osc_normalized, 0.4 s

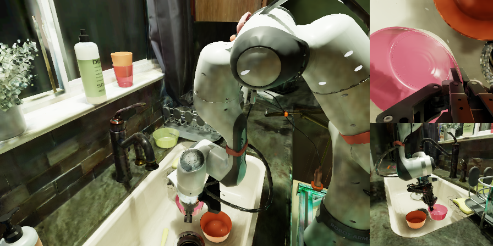R 443 13 -163, 15 -25 -96, -38 88 -28, 4. Camera 180 533 521, 42 -79 -45, -88 -47 0

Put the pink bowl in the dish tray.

[0.005, -0.006, -0.003, 0.000, 0.002, -0.004, 0.99]
